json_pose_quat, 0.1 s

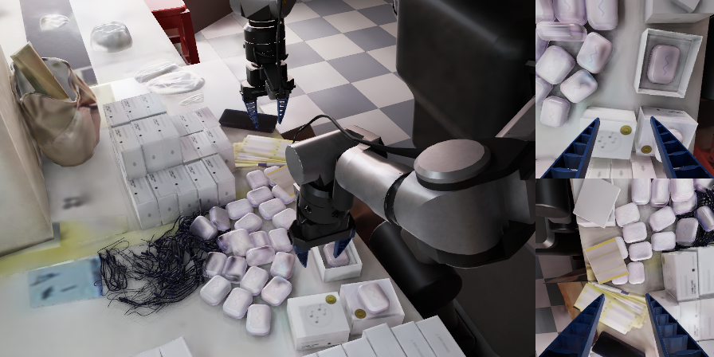R 283 -286 198, 0 17 -99, 100 0 0, 52. L 292 72 111, -3 -8 -100, -100 -2 3, 61. Camera 583 626 871, -23 -71 -67, -95 31 0
{"right": {"position": [0.283, -0.286, 0.198], "rotation": [0.061, -0.704, -0.705, -0.060], "gripper": 0.052}, "left": {"position": [0.292, 0.072, 0.111], "rotation": [0.040, 0.713, -0.700, 0.017], "gripper": 0.061}}

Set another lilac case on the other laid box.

{"right": {"gripper": 0.053}, "left": {"position": [0.330, 0.029, 0.102], "rotation": [0.071, 0.710, -0.699, 0.047], "gripper": 0.062}}
